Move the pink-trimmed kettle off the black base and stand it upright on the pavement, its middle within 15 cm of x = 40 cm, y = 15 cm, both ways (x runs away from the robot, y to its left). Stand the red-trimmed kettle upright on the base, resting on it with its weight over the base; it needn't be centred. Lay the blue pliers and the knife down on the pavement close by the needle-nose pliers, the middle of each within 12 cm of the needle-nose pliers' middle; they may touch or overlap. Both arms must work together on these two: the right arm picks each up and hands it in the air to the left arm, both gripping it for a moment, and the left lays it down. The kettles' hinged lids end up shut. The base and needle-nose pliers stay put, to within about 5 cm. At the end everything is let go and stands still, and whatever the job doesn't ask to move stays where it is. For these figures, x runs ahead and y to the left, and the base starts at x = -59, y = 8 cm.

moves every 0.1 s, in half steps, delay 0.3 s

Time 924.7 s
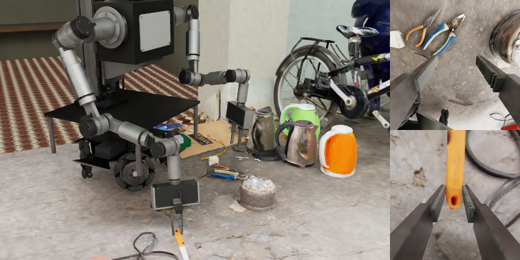C519 R488708581504599484404500473022e421620623 L548675707490599496543501410052e506612756 E500563

L501492497499492498500
L499494498500494500500
L499492498500494500500
L501492497500494500500
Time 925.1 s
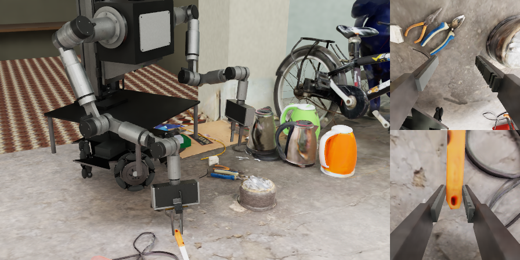C519 R488708581504599484404500473022e421620623 L548673706491599495548500412052e505612755 E500563

L499494498500494500500
L499494498500494500495
L499494498500494500495
L499492498500494500500
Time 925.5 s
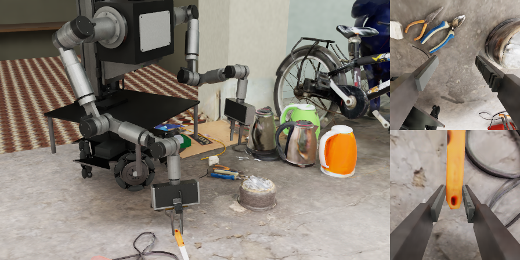C519 R488708582504599484404500473022e421620623 L547671706491599495553500415052e504611754 E500563

L499492498502494499500
L501494497501494497500e506504506
L501494497499494498500e507504508
L500496500
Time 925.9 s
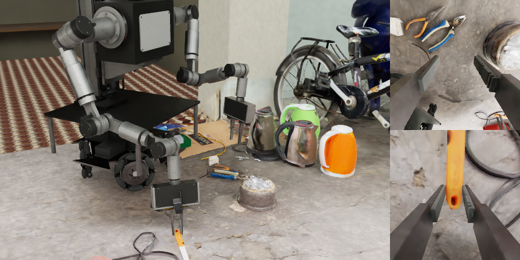C519 R488708582504599484404500473022e421620623 L547669706492600495557501418048e503611753 E500563

hold
hold
hold
hold
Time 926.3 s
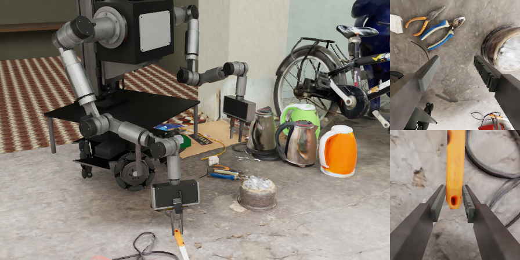C519 R488708582504599484404500473022e421620623 L547668705493600494560500420048e504611754 E500563

R511500512502494499490e504500503
R543496545504480495490e513498507
R581490590507462492490e527496515
R612480633508444489490e541492521
R627468665508430486490e550486525
R627456690507418484490e557482528
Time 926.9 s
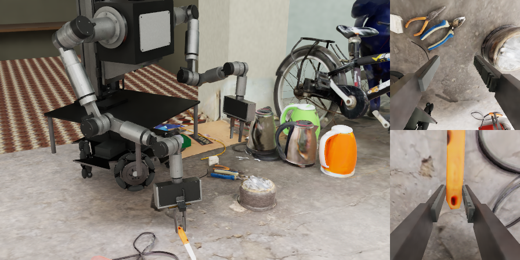C519 R493708589507599488407502462022e423619624 L547668705493600494560500420048e504611754 E500563

R619448708505412484490e560478533
R599444713499410482490e560474535
R575442707497408481490e555472534
R553446692493410483490e555468534
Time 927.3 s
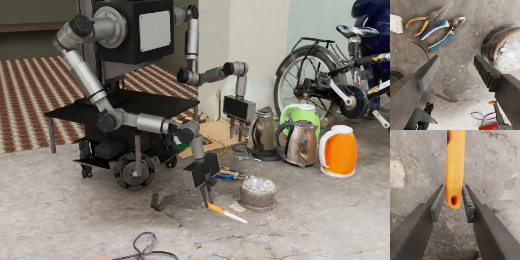C519 R519700626521598502443513419022e434616630 L547668705493600494560500420048e504611754 E500563

R534452671490416482490e550468532
R518458645489424483490e541470530
R505470613488434486490e535472526
R502478586487446489490e528476521
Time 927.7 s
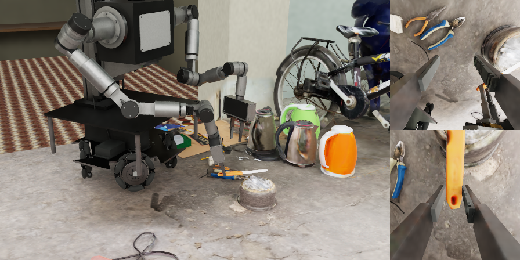C519 R535687674528595517519512403022e447609638 L547668705493600494560500420048e504611754 E500563

R500486559491462491490e522480515
R500492530494480494490e511490508
R500498509497494499490e505496504
hold
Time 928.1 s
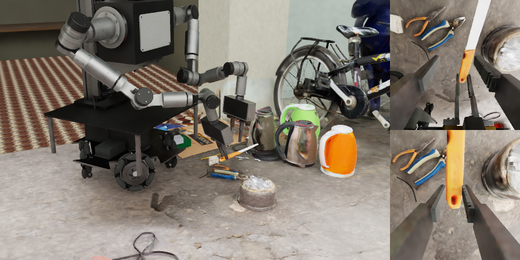C519 R536683693528594520555502417022e453604642 L547668706493600494560500420048e504611754 E500563

hold
hold
hold
L500510496499500503500
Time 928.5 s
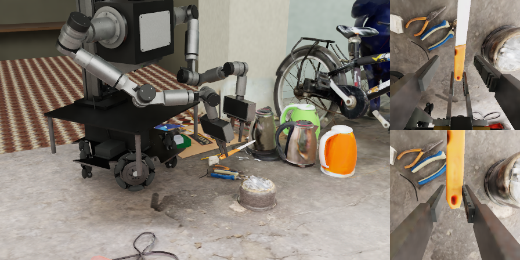C519 R536682695527594520560499420022e454603643 L548668706493600494560500420048e504611754 E500563

L501520493498502505500
L500526491
L501528493498502501500
L499528494499502503500
L500522496
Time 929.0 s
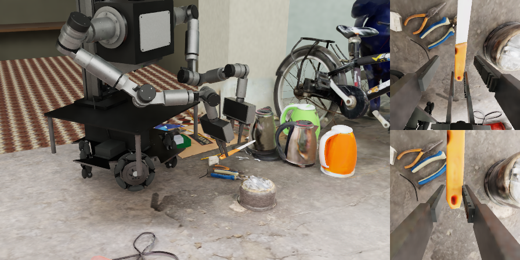C519 R536682695527594520560499420022e454603643 L547671705490599494559501419048e504611754 E500563

L498520496
L499522498
L497520499
L497518499
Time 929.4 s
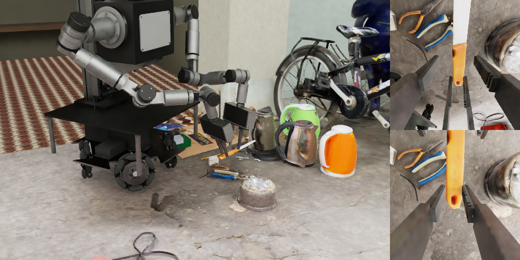C519 R536682695527594520560499420022e454603643 L546676703489599494558501419048e505611755 E500563

L500510500498502501460
L500502500500502500460
L500500500500500500464
L500502500500500500477
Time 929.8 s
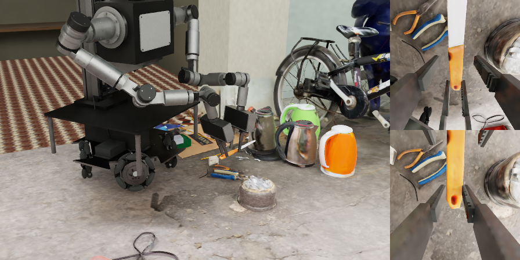C519 R536682695527594520560499420022e454603643 L547679703489599493558500418042e505611755 E500563

L500502500500500500481
L502500499500500500481
L500502500500500500481
hold
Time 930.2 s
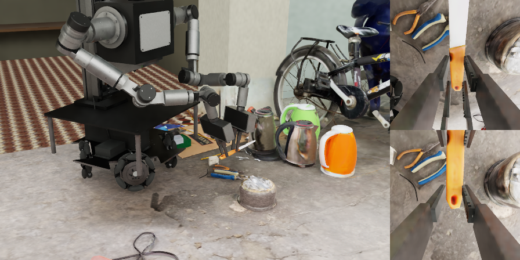C519 R536682695527594520560499420022e454603643 L547679703489599493558501418020e505611755 E500563

hold
hold
hold
R498502501500500500525
R500502500500500500525
R500502500500500500519
R500500500500500500506
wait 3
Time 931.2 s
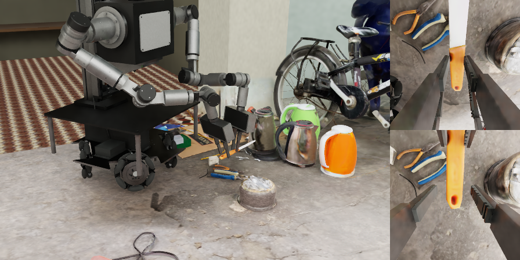C519 R536682695527594520560499420046e454603643 L547679703489599493558501418020e505612755 E500563

R496490497 L507506505
R493480495 L514514513
R493478495 L514516517500504500490
R493478492 L512516518501508502490
R492476490 L511516519499512503490
R494476489 L509514520499514503490
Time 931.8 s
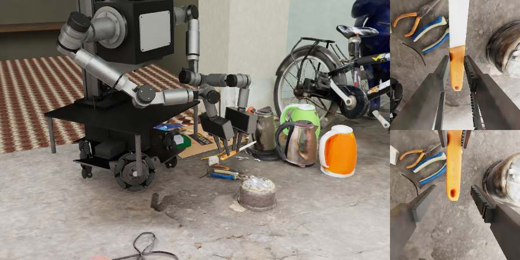C519 R535678694528594520561499420046e454603641 L548682705488599493556501417020e506612757 E500563

R494478489 L505516522501514502490
R494478489 L507514521501514502490
R495478487 L505514522499514503490
R495478487 L506516524499514503490
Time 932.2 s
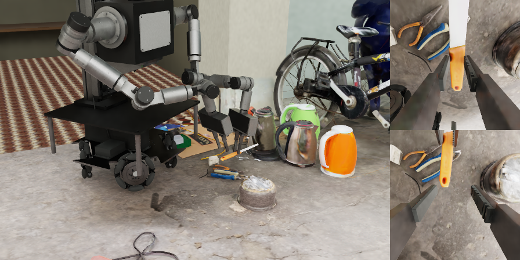C519 R534673693528594520561499420046e454604639 L550685709486599494549502413020e509613760 E500563

R495478487 L506516524499512503490
R497478486 L507514521499512503490
R496480484 L507514521501514502490
R494480485 L505514522501514502490
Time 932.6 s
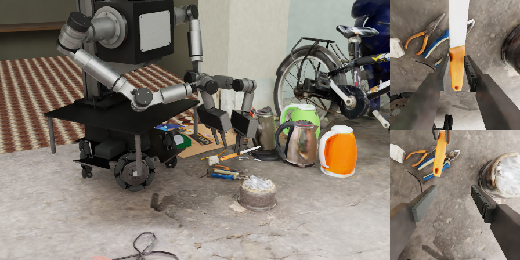C519 R532668690527594520561499420046e453604636 L551689715483598496538503408020e512614764 E500563

R498488492 L505516522499514503490
L505516522499514503490
L507514521499514503490
L507514521499514503490
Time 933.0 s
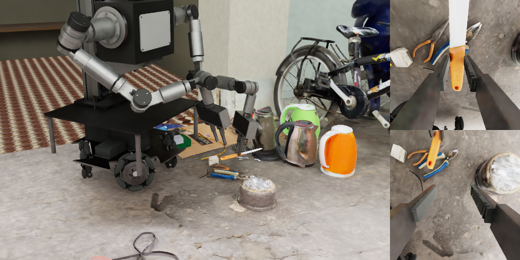C519 R531664687528594520561499420046e453604633 L552692720481598498528503404020e514614767 E500563

L505514522501514502490
L505514522501514502490
L505514522499514503490
L505516522498512501490
